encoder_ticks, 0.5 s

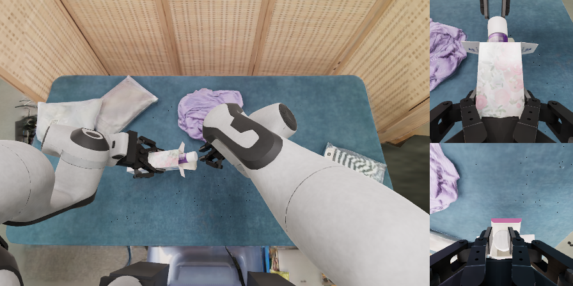R joints 18 11 5 -134 61 140 12, 460 40 151, -5 60 -80, -99 -10 -1, 22. L joints -2 9 11 -145 -66 128 102, 433 187 110, 9 -70 -71, -99 -12 0, 53. Camera 225 -13 873, 36 3 -93, 8 -100 0
2255,2171,2107,524,2739,3645,2187,22,2028,2151,2169,399,1295,3500,3204,53

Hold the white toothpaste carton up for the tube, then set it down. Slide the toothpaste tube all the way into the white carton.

2240,2166,2117,518,2736,3632,2183,0,2029,2152,2169,401,1300,3495,3203,13
